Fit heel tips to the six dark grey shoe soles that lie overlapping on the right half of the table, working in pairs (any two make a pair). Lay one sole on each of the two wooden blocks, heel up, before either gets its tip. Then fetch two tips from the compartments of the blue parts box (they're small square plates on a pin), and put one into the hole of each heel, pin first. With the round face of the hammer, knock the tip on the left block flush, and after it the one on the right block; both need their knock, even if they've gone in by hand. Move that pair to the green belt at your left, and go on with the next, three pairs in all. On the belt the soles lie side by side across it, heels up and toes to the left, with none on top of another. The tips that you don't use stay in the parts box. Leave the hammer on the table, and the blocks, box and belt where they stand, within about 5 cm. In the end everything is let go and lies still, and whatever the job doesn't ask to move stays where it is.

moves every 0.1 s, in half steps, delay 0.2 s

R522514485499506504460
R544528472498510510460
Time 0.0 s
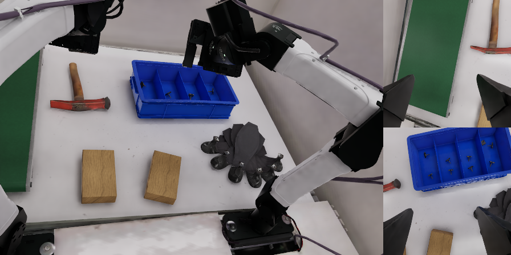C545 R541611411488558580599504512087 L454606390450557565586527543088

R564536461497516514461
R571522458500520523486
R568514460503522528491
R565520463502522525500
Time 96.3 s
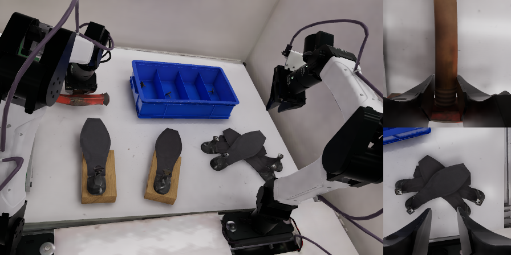C545 R604633414495587549600501509035 L462673427476581553594506533027

L508522508508498492490
L506522508508498492490
L506522508508498494490
L506522508508496494490
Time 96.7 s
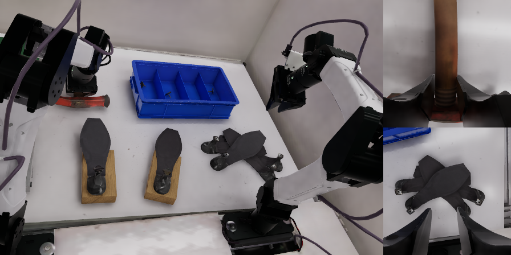C545 R604633414495587549600501509035 L463676427477581554594505533027

L506516508508496494490
L506510508508496494490
L506504508508496494490
L506502508508496494490
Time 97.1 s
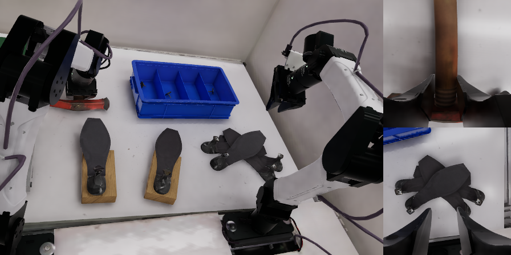C545 R604633414495587549600501509035 L463679428477581554594505533027

L507502506508496494490
L507502506508496494490
L507500506508498494490
L505498503505498495490
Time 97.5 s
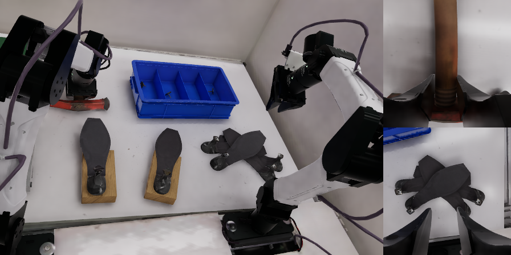C545 R604633414495587549600501509035 L463679428477581554594504534027

L504496501
L500496498
L500496498
L500496498
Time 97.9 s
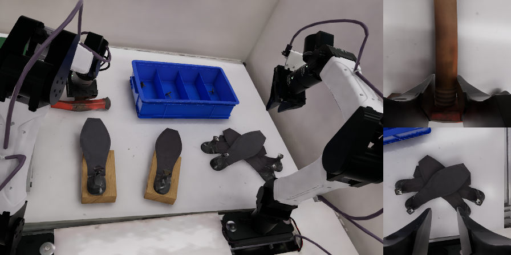C545 R604633414495587549600501509035 L463679429478580556594501535027

L500496498
L500496498
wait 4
L500498498500500500522
L500498498500500500522
L500498498500500500520
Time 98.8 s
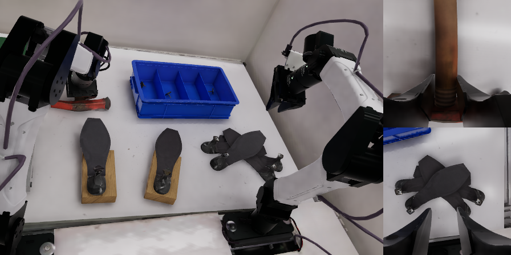C545 R604633414495587549600501509035 L463679429478580556594501535027

L498506493
L497516487491502504500
L497518487491502504500
L497518487491502504500
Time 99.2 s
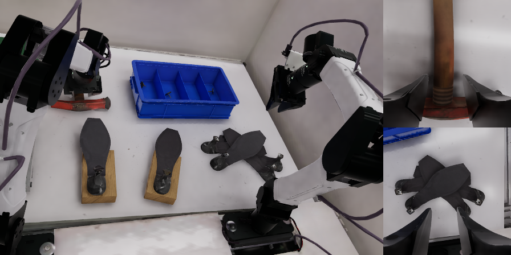C545 R604633414495587549600501509035 L464676430479578559593498536048

L497472489491502504500
L499426489493502502500
L501380490
L504340493
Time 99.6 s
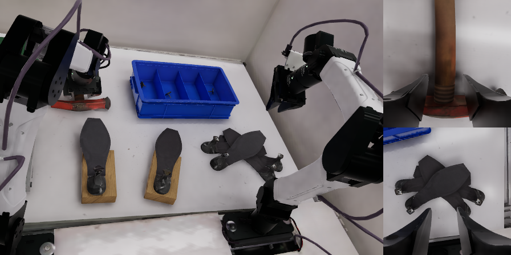C545 R604633414495587549600501509035 L464677428478581555593501536048

L512346476506510501500
L518376455503518503500
L522428438501532502500
L527464435501546502500
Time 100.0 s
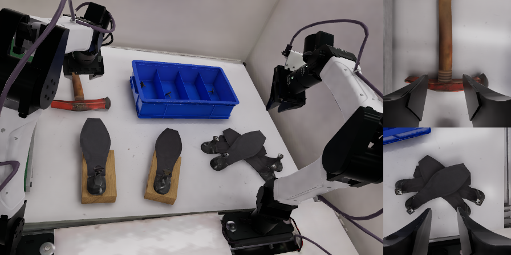C545 R604633414495587549600501509035 L464653428479577560594498535048

L536490431501554502500
L542488441508558500500
L548480448515560498500
L550472449520562495500
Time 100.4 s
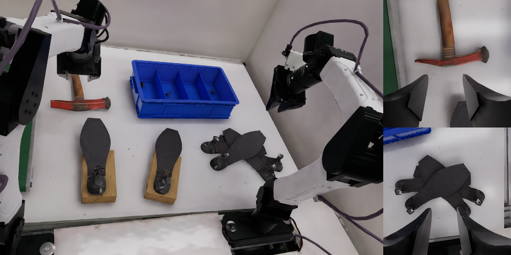C545 R604633414495587549600501509035 L465650415491579561599499517048

L555472448522562493500
L555474446522564493500
L555478446520562493500
L555478446518564492500
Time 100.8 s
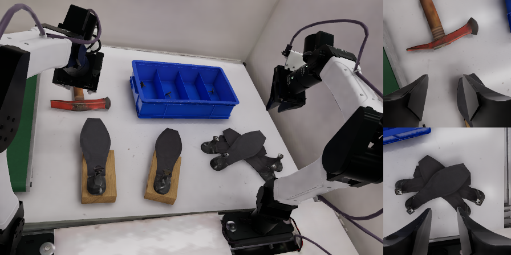C545 R604633414495587549600501509035 L471648402512574566599495488048

L554480444519562490500
L553482439517564490500
L554484435516564487500
L552484433516564487500
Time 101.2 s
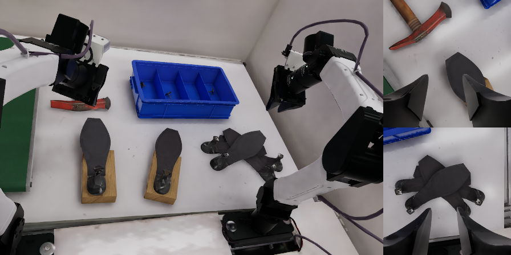C545 R604633414495587549600501509035 L478645392533569564592492462048

L549488428512562486500
L549492422509562488500
L548494417505562487500
L549496415503564486500
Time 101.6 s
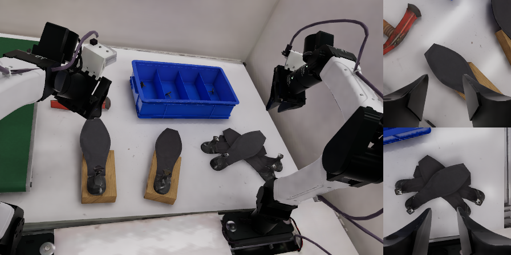C545 R604633414495587549600501509035 L483643382552563558579491439048

L548498411502564484500
L546498409500564484500
L547500407498564483500
L545498406498564483500
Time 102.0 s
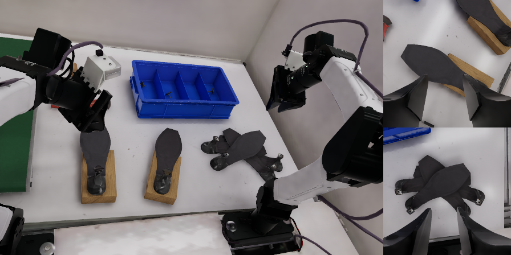C545 R604633414495587549600501509035 L488641372567559546562490422048

L540504415497564481500
L536506423495566480500
L530518440494550482500
L526522453496534484500
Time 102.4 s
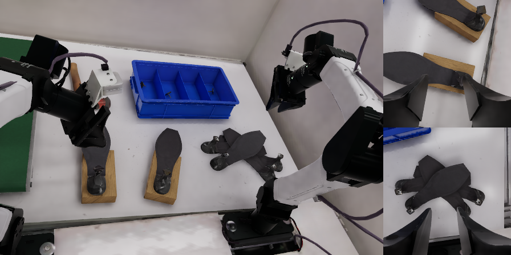C545 R604633414495587549600501509035 L492642361579555526538487409048

L523518467499520487500
L520520470499514489500
L520516480501510490500
L519512484502510490500
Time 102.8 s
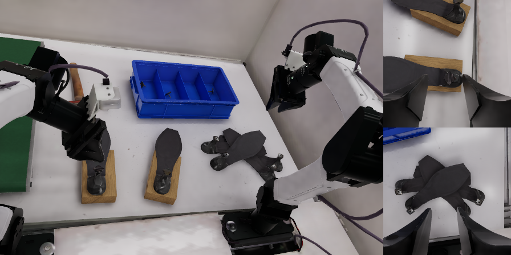C545 R604633414495587549600501509035 L493646356583554516529484406048

L520510485501510490500
L520510485501510490500
L520510485499508489500
L520506487499508489500
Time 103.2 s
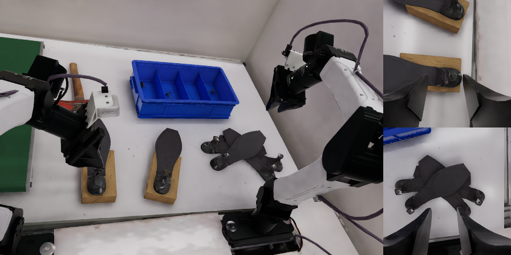C545 R604633414495587549600501509035 L494650355583554516528485405048

L519500488499508489500
L519496490498508491500
L517496490496508491500
L516496487494506490500
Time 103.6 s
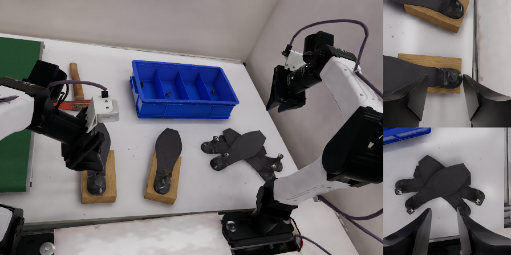C545 R604633414495587549600501509035 L494650355583553516527487405048

L516496487494506490500
L513498489494506492500
L510498492495504495500
L505500495
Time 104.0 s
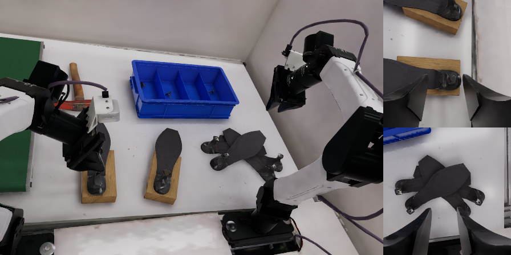C545 R604633414495587549600501509035 L496650354585551515525486404048

hold
hold
hold
hold
